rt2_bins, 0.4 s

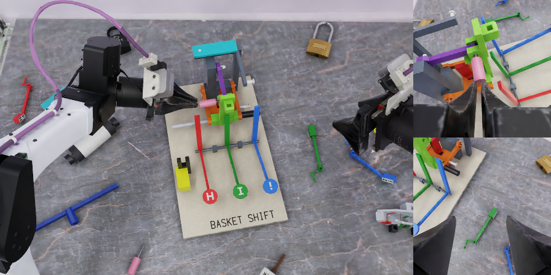R 353 -246 225, 73 57 -37, 62 -79 0, 60. L 412 43 166, 5 -98 -21, -97 0 -23, 4. Camera 5 6 868, 42 1 -91, 0 -100 -1

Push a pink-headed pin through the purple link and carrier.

0 128 128 128 128 128 128 81 129 121 127 128 127 128 246
